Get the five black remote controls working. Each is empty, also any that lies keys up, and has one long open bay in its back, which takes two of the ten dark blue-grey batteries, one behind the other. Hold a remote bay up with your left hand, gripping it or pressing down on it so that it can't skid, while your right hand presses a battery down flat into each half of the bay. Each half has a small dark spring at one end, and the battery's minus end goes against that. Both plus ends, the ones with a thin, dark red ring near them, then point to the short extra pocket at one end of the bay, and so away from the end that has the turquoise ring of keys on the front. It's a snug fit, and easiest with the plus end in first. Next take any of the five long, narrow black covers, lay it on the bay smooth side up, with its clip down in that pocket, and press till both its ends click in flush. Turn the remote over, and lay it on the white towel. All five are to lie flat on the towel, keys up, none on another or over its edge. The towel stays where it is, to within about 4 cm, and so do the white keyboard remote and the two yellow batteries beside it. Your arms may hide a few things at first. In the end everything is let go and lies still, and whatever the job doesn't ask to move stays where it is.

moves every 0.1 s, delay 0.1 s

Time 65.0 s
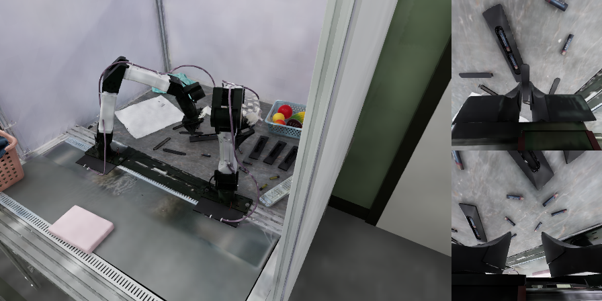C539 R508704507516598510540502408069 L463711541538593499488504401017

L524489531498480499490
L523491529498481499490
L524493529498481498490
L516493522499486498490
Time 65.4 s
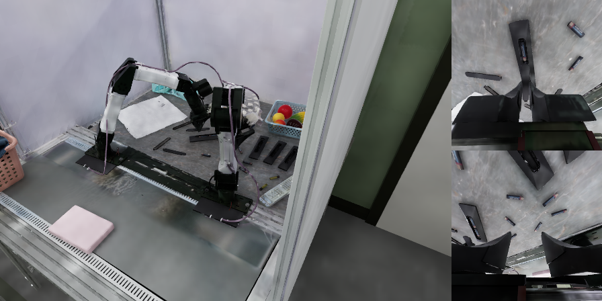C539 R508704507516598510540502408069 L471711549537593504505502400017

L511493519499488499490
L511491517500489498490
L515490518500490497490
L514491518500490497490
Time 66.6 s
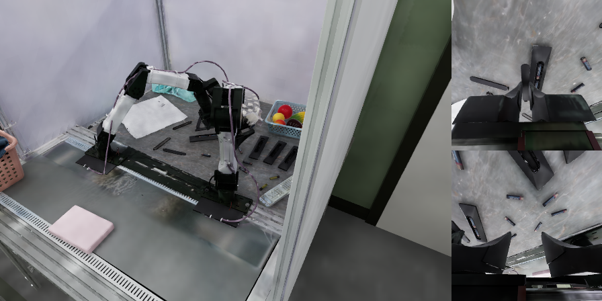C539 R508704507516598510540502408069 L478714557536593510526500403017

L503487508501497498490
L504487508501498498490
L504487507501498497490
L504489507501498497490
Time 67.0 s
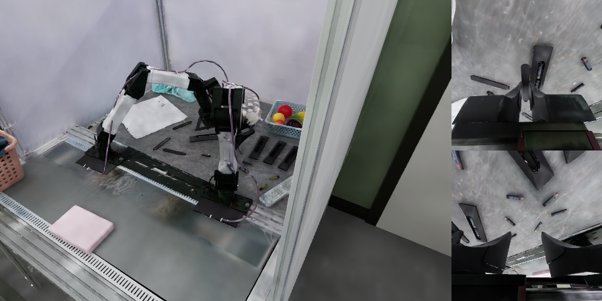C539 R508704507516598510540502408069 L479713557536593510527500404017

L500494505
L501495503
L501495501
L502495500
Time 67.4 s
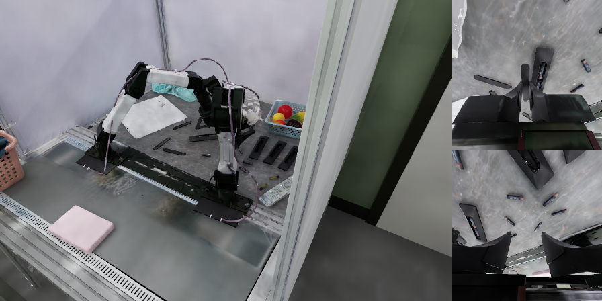C539 R508704507516598510540502408069 L479713559536593511529500404017

L501496499
L501497499
L501497499
L501497499
L501497499
L501497499
L500497500
L500497500
L500497500
L500498500
L500498500
L500498500
L502500489500503501490
L503503481500506502490
L504504476499507503490
L504505472499508503490
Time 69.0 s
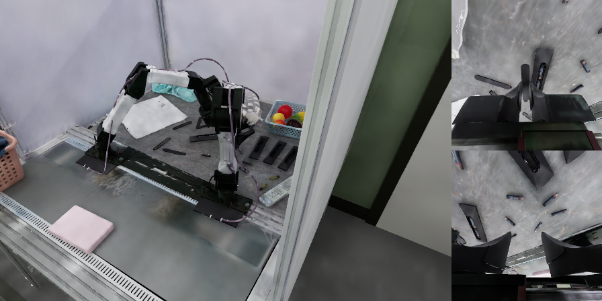C539 R508704507516598510540502408069 L479712558536593511528500404017

L502506474499508503490
L501507480499507503490
L498507487499505503490
L497510490499504504490
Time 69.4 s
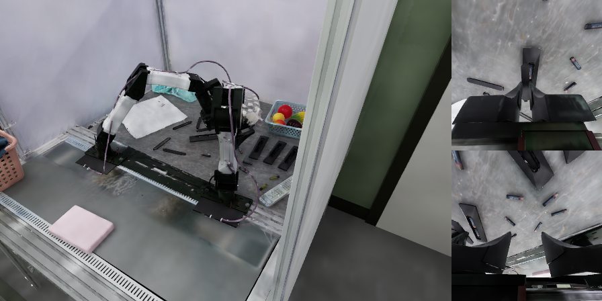C539 R508704507516598510540502408069 L481712552536593509523500403017

L496512491499504505490
L496513491498504505490
L496516491498504505490
L496519493498503506490
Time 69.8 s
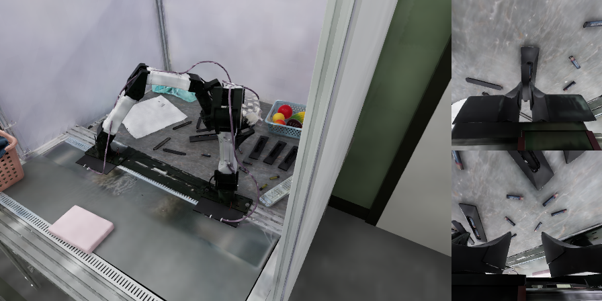C539 R508704507516598510540502408069 L481712551536593508522500402017

L496519493498503505490
L497519493498503505490
L497519493498503505490
L497519493498503505490
L497519493498503505490
L497519493498503505490
L497518494498503505490
L497516495499503505490
L498509497499502503490
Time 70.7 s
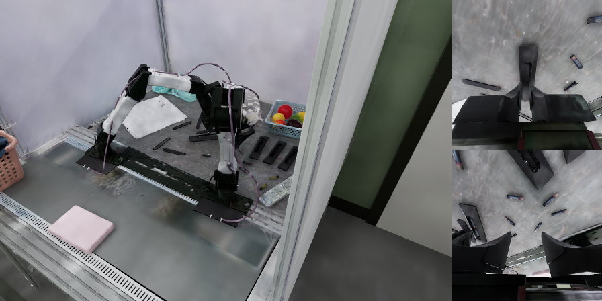C539 R508704507516598510540502408069 L480716550533594507521500402017

L500501499
L502495500
L502494501
L502495501
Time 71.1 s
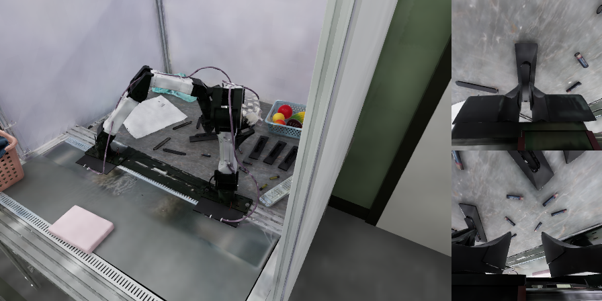C539 R508704507516598510540502408069 L479718549530595506519500402017

L502495501
L502495501
L502495501
L502496501
L501496501
L501496501
L502495500
L503494499
L503495499
L501496499
L499498498
L498499498
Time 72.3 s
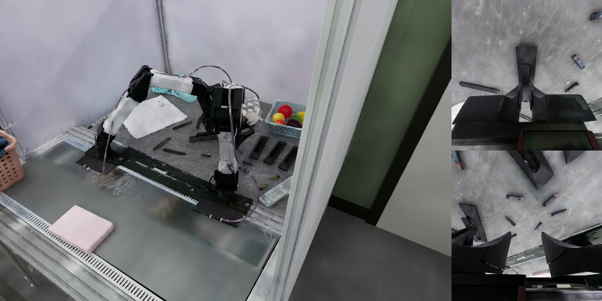C539 R508704507516598510540502408069 L481717549532595506519500402017

L498499498
L498499498
L498499498
L499499499
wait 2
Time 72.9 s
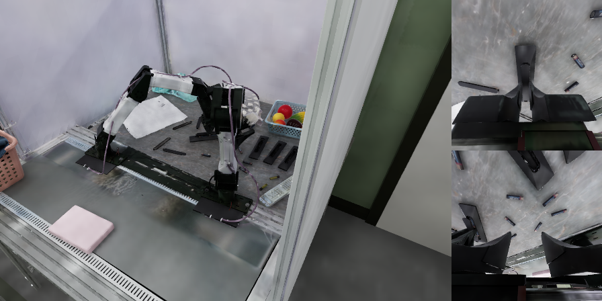C539 R508704507516598510540502408069 L480717549531595506519500402017

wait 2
L500499500500500499514
L500499500500500499512
L500499500500500499511
hold
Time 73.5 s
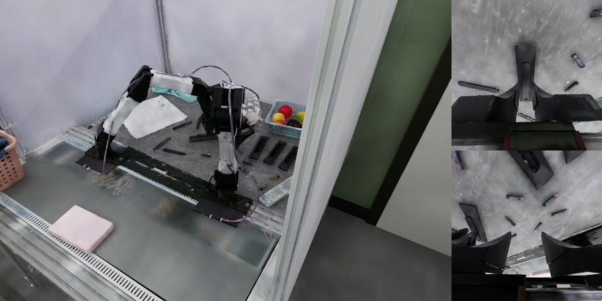C539 R508704507516598510540502408069 L480717549531595506519500402028

hold
hold
L501489501501500497500
L503477501502500494500
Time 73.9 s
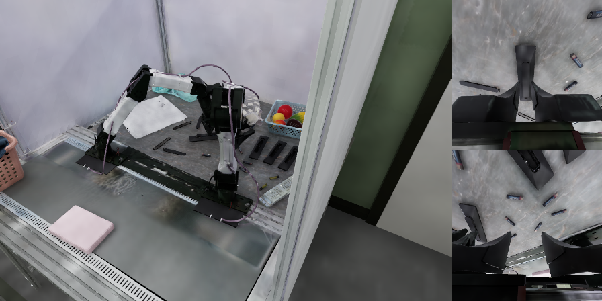C539 R508704507516598510540502408069 L480716549532595506519500402028

L503479501502500494500
L504483502501500495500
L503495501
L501505500
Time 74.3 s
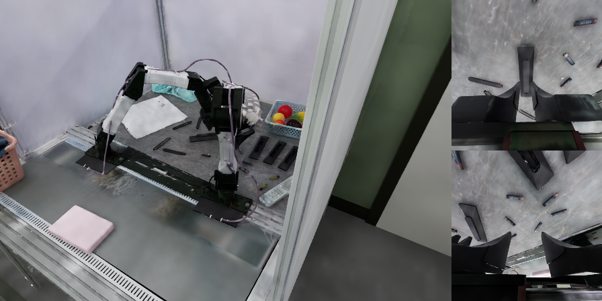C539 R508704507516598510540502408069 L481708549538592508519501402028

L500508501500500502472
L500508501500500502472
L500508501500500502483
L500508501
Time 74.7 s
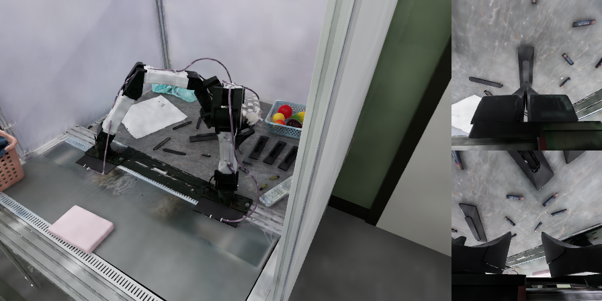C539 R508704507516598510540502408069 L481708549538592508519501402000

L500508501
L500508501
L500512500499500504500
L501514500499500505500
L501514500499500506500
L500507500499500505500
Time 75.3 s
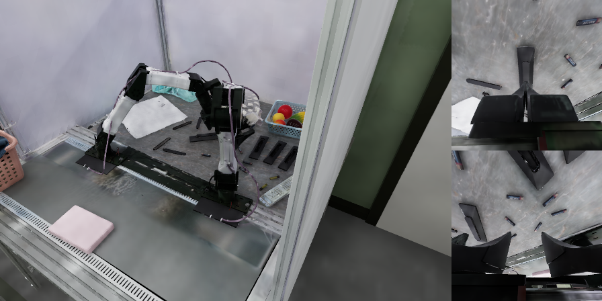C539 R508704507516598510540502408069 L482711549536593507519500402000

L499503499499500505500
L499503499499500505500
L499505499499500506500
L497508498499500506500
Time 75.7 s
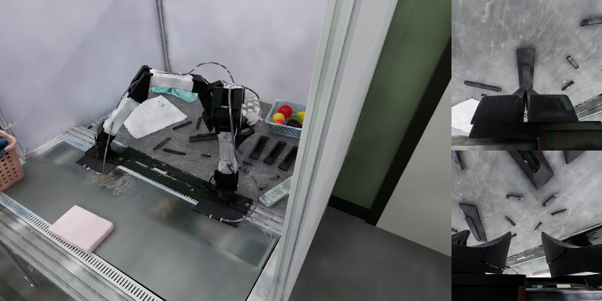C539 R508704507516598510540502408069 L483714549532594506519500402000

L496506498499500505500
L495502498500500504500
L497498498
L499497499
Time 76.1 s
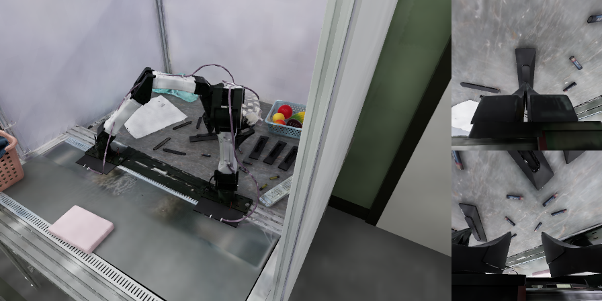C539 R508704507516598510540502408069 L482716549529596505519499402000

L499497499
L499498499
L499498499
hold
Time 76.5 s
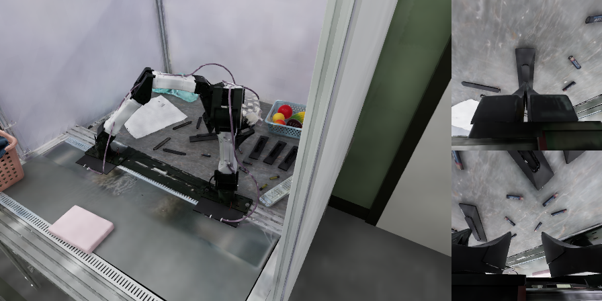C539 R508704507516598510540502408069 L482715549529596505518500402000

L498501500
hold
hold
hold
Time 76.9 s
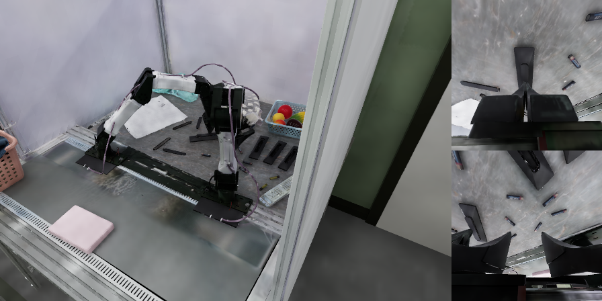C539 R508704507516598510540502408069 L482715549527596505518500402000

hold
L500505500500500501500
L499511500499500502500
L498516499499500503500
L497519499499500504500
L497518499499500504500
L496520499498500504500
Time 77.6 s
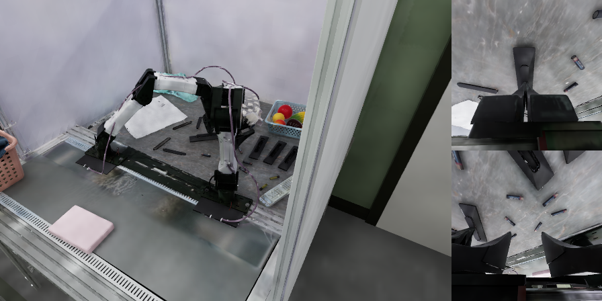C539 R508704507516598510540502408069 L481718548525597504518500402000

L496521499498500505500
L495524499498500505500
L494527499498500506500
L493529498498500506500
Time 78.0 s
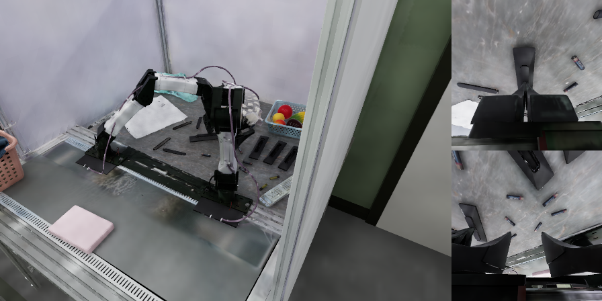C539 R508704507516598510540502408069 L482718548525597504518500402000

L493532498498500506500
L492535498498500507500
L492535498498500507500
L492534498498500507500
L492534498498500507500
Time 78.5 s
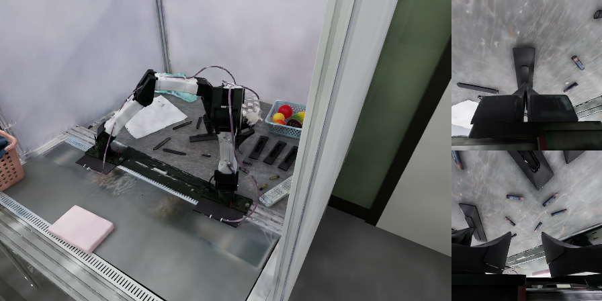C539 R508704507516598510540502408069 L482718548524597504518500402000

L492534498498500507500
L492534498498500506500
L492534498498500506500
L492534498498500506500
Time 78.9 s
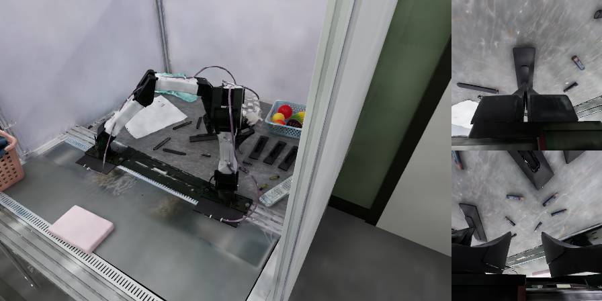C539 R508704507516598510540502408069 L482718548524597504518500402000

L492534498498500506500
L492534498498500506500
L492534498498500506500
L492534498498500506500
L492534498498500506500
L492534498498500506500
L492534498498500506500
L500500500500500500500
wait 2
L500503500
L500502500
L497513499499500503500
L496522498498500505500
L494528498498500506500
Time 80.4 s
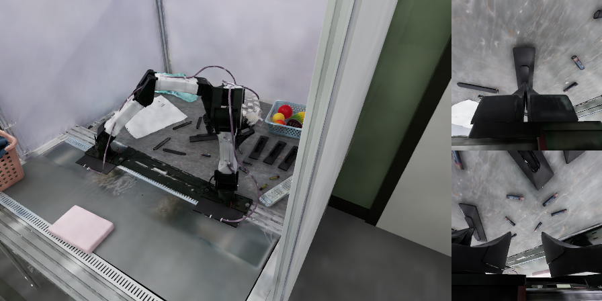C539 R508704507516598510540502408069 L482718548524597504518500402000

L494527498498500506500
L493532498498500507500
L492536498498500508500
L491539497498500508500
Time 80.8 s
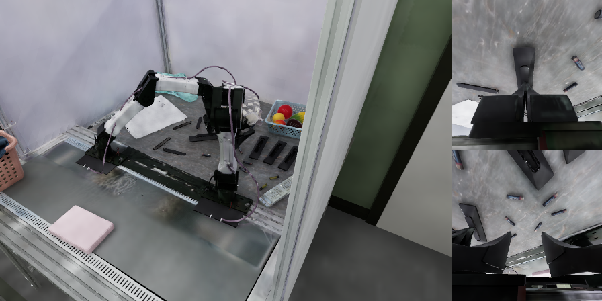C539 R508704507516598510540502408069 L482718548523597504519499402000

L490542497497500508500
L490544496497500509500
L489547496497500510500
L488550497497500510500
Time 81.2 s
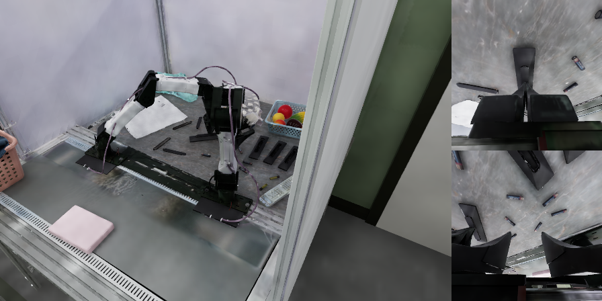C539 R508704507516598510540502408069 L482718548523597504519499402000

L488551496497500510500
L488551496497500510500
L488551496497500510500
L488551496497500510500
L488550496497500510500
L488550496497500510500
L488550496497500510500
L488550496497500510500
L488550496497500510500
L488550496497500510500
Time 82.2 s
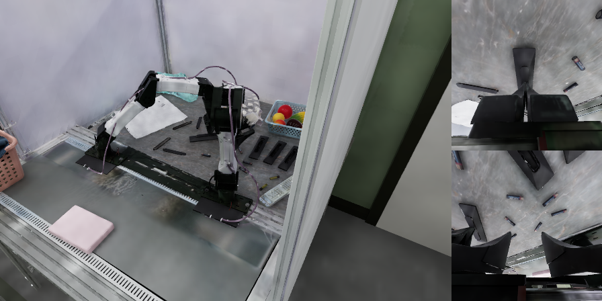C539 R508704507516598510540502408069 L482718548522597504519499402000

L488550496497500510500
L488550496497500510500
L488550496497500510500
L488550496497500510500
L500500500500500500500
hold
L500502500
L500504500
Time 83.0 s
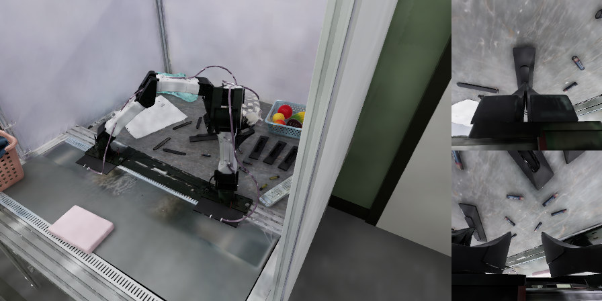C539 R508704507516598510540502408069 L482718548522598503519499402000

L500504500
L505498501
L510493503501500498500
L512495502500500499500
L507497500500500502500
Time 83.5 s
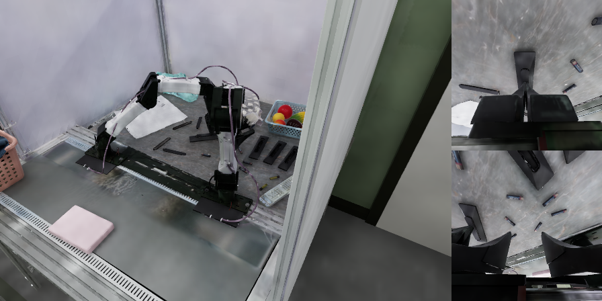C539 R508704507516598510540502408069 L484718549523597504519499402000

L503498498
L497499497499500503500
L493498496499500503500
L493498496
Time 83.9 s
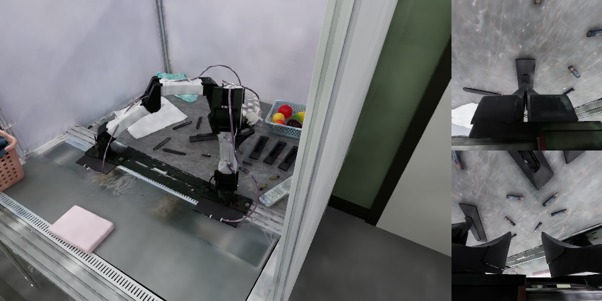C539 R508704507516598510540502408069 L487718550524597505519500402000

L493498497
L493498497
L493498497
L494498497
L494498497
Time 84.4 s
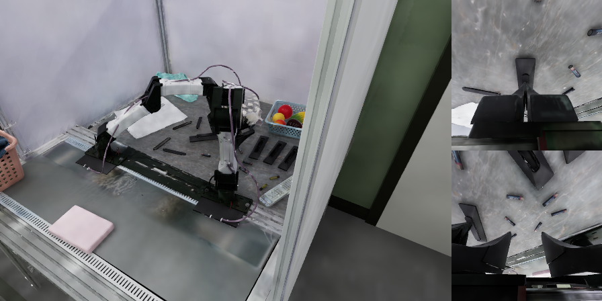C539 R508704507516598510540502408069 L487718550523597504519500402000

L495497498
L495497498
L498498499
L499498499
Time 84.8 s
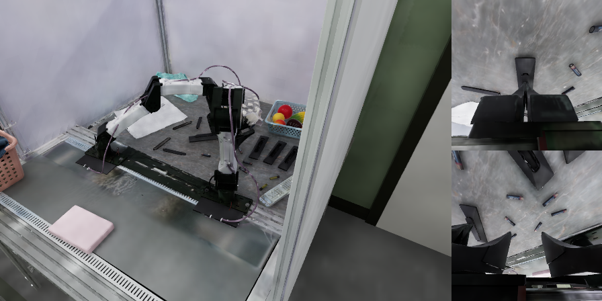C539 R508704507516598510540502408069 L486718549522597504519500402000

L500497500
L500497500
L501497500
L501498500
L501498500
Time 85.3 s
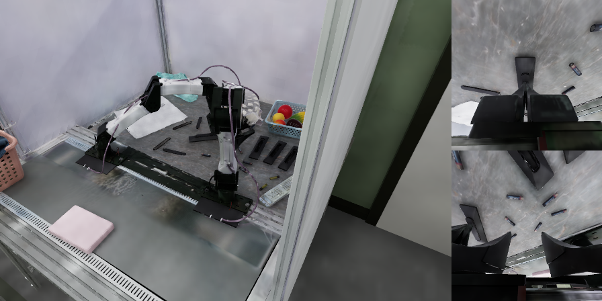C539 R508704507516598510540502408069 L485718549521598504519500402000

L501498500
L501498500
L503498501
L503498501
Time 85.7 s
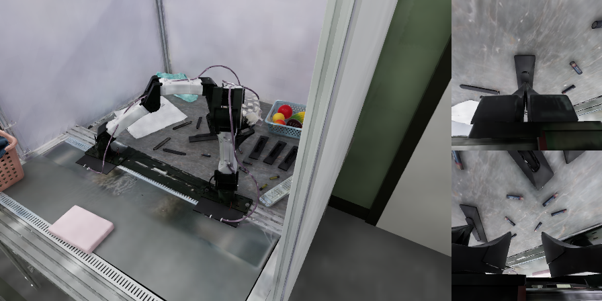C539 R508704507516598510540502408069 L484718549520598504519500402000

L504498501
L504497500
L504496500
L504496500
L504496500
L504496500
L504496500
L504496500
L504496500
L504496501
L504496501
L504496501
L503497501
L502499501
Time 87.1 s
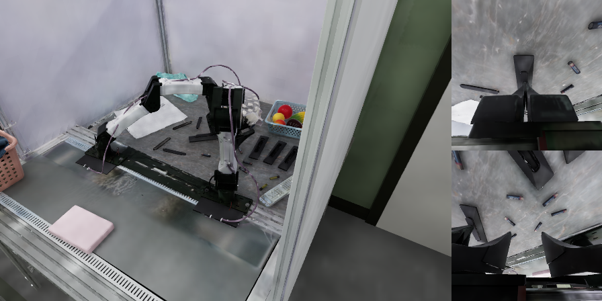C539 R508704507516598510540502408069 L485717549521598504519500402000

hold
hold
hold
hold
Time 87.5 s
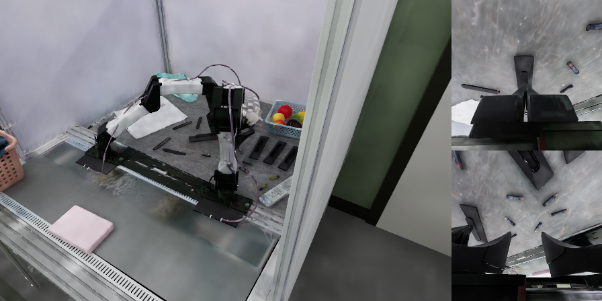C539 R508704507516598510540502408069 L485716549522598504519500402000

hold
L499501500500501501500
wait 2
L498504500
L498505500
L498505500
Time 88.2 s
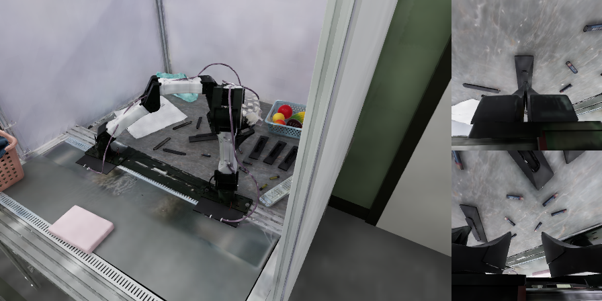C539 R508704507516598510540502408069 L486715549522597504519500402000

L499504500
L499505500
L499505500
L500505500
L500505500
L500505500
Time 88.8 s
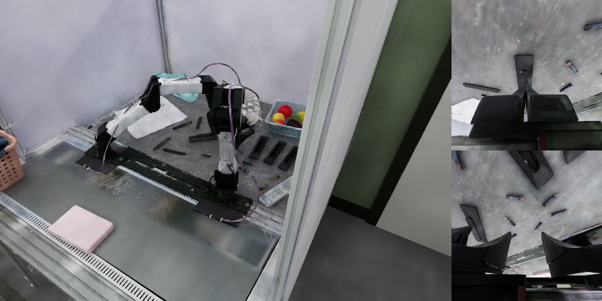C539 R508704507516598510540502408069 L485715549522598504519500402000

L499503500
hold
hold
hold
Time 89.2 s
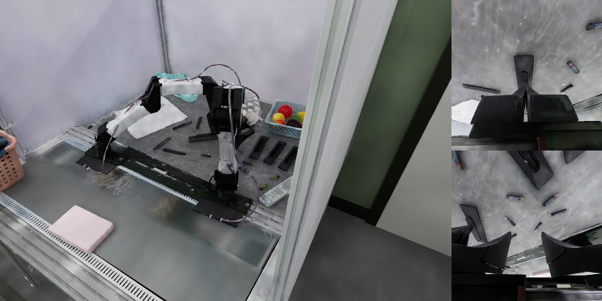C539 R508704507516598510540502408069 L485716549521598504518500402000

L500500500
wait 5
L499506500
L498511499500500502500
L497516499499500503500
L498515499499500503500
L498519499499500504500
L497524499499500505500
L496529499498500506500
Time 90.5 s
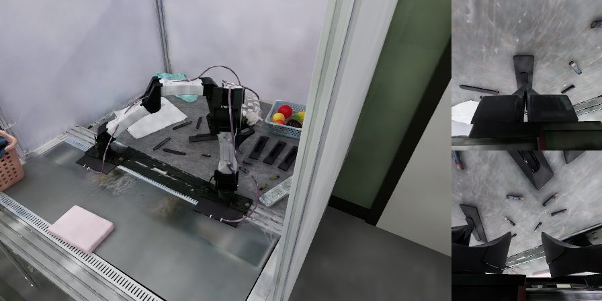C539 R508704507516598510540502408069 L485718549520598504518500402000

L494533498498500507500
L493537498498500508500
L493539498498500508500
L492542498498500509500
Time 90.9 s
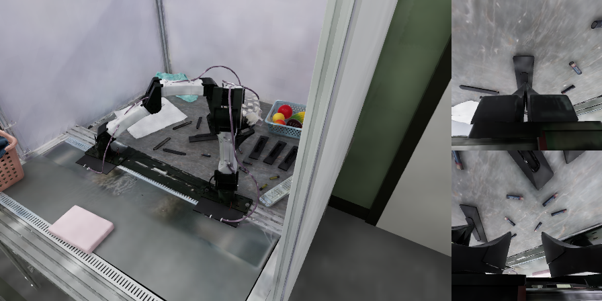C539 R508704507516598510540502408069 L485718549519598503518500402000

L491544497497500509500
L490547497497500510500
L490550497497500510500
L490550497497500510500
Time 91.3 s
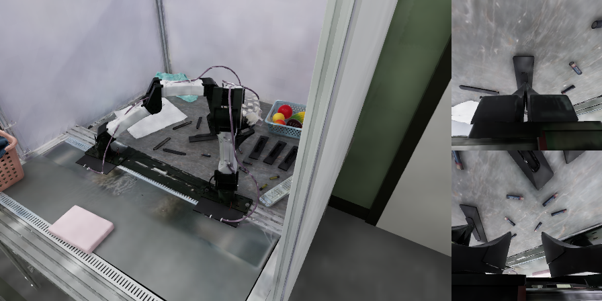C539 R508704507516598510540502408069 L485718549519598503518500402000

L490550497497500510500
L490549497497500510500
L490549497497500510500
L490549497497500510500
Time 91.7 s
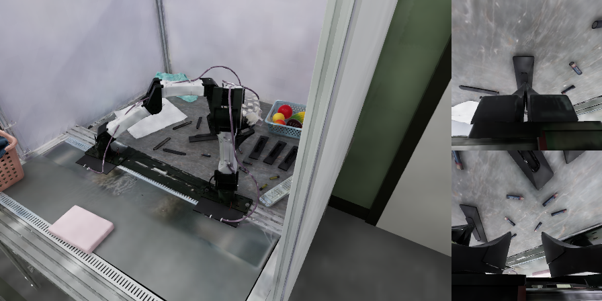C539 R508704507516598510540502408069 L485718548519598503518500402000

L490549497497500510500
L490549497497500510500
L490549497497500510500
L490549497497500510500
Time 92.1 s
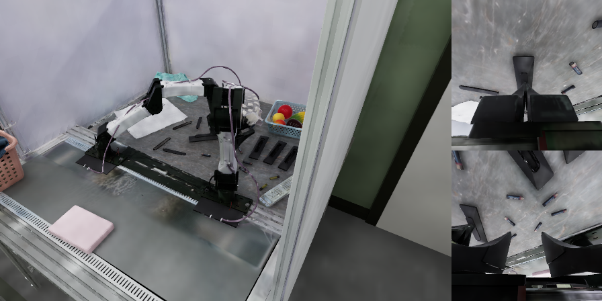C539 R508704507516598510540502408069 L485718548518598503518500402000

L490549497497500509500
L490549497497500509500
L490549497497500509500
L490547497497500509500
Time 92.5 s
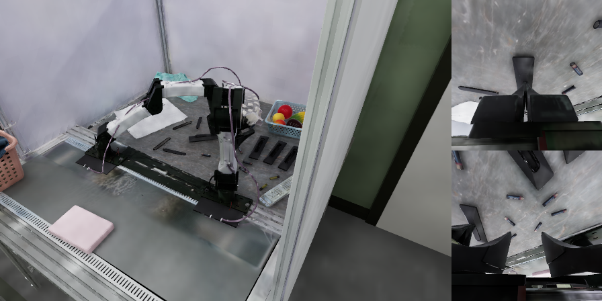C539 R508704507516598510540502408069 L485719548518598503518500402000

L490546497497500509500
L490546497497500509500
L490546497497500509500
L490546497497500509500
L490546497497500509500
L490546497497500509500
L490546497497500509500
L490546497497500509500
L490546497497500509500
L490546497497500509500
L500500500500500500500
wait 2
L500503500
L500503500
L498491500501500498500
L497480500501500495500
L490482499501500496500
L483484498501500497500
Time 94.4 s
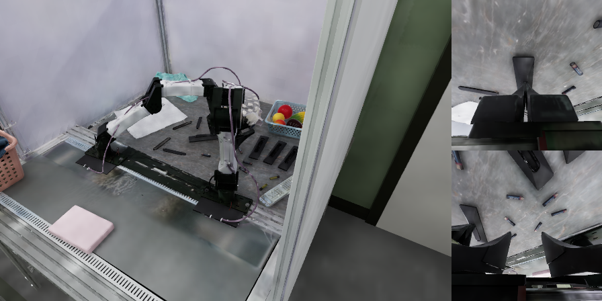C539 R508704507516598510540502408069 L485719548519598503518500402000

L481486499501500497500
L482487500501500496500
L485489501501499496500
L487490502501499496500
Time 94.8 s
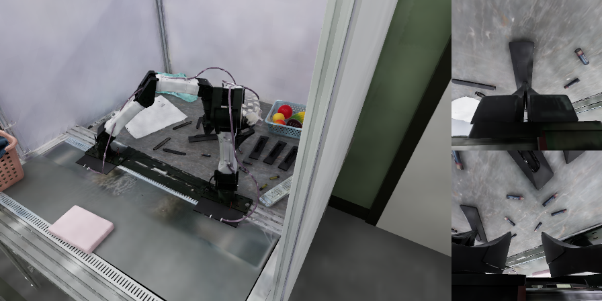C539 R508704507516598510540502408069 L478719546517598503518500402000

L488490502501499496500
L491491502501499497500
L490491502
L490492503
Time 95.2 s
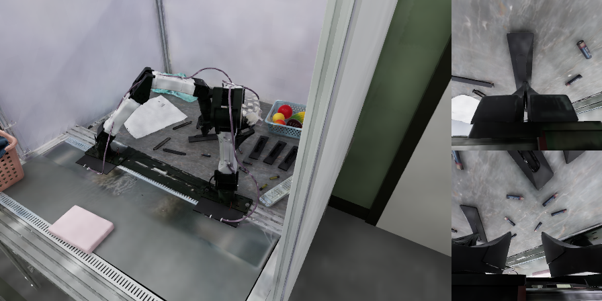C539 R508704507516598510540502408069 L475718546519598503518500402000

L487492502
L485493502
L485493502
L487493503
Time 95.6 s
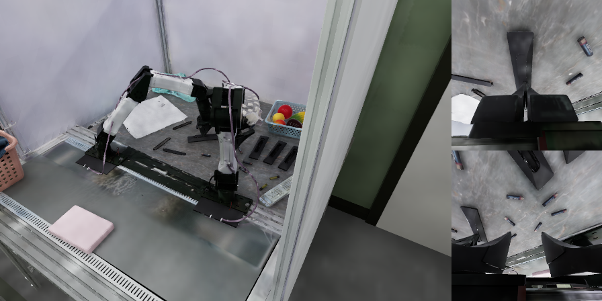C539 R508704507516598510540502408069 L474718545521598504517500402000

L490493503
L491493504
L491493504
L491493504
